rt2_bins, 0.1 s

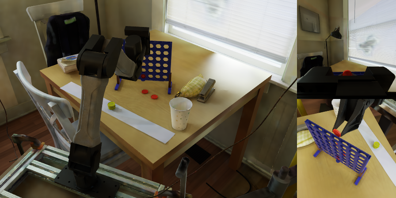R 595 58 248, 95 23 21, 24 -97 0, 28. Camera -405 -364 726, 75 30 -59, 37 -93 0

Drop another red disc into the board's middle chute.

0 130 129 127 128 128 128 213
